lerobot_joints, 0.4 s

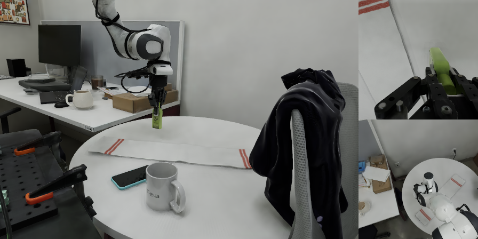R joints 37 50 -17 -95 20 141 72, 625 244 118, 0 0 -100, 88 47 0, 19. Camera 100 -524 404, 61 72 -32, 77 -63 5
{"j1.pos": 36.6, "j2.pos": 49.9, "j3.pos": -17.0, "j4.pos": -94.9, "j5.pos": 20.4, "j6.pos": 141.4, "j7.pos": 71.6, "grip.pos": 22}

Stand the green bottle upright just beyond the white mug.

{"j1.pos": 36.6, "j2.pos": 50.4, "j3.pos": -16.9, "j4.pos": -94.6, "j5.pos": 20.2, "j6.pos": 141.7, "j7.pos": 72.3, "grip.pos": 0}
